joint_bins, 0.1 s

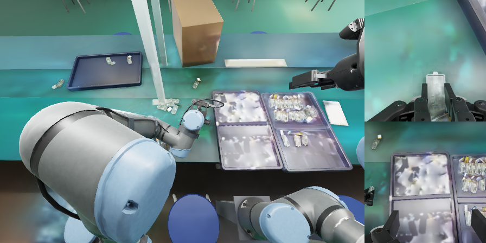R joints -73 -54 -113 -77 83 16, 369 -362 418, 46 0 -89, -1 -100 -1, 88. L joints -120 -118 -124 2 96 -11, 469 -82 24, 47 -16 -87, -30 -95 1, 23. Camera 77 -2 766, 45 1 -89, 0 -100 -1

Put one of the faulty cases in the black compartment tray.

128 128 128 128 128 128 255 128 128 128 128 128 128 110
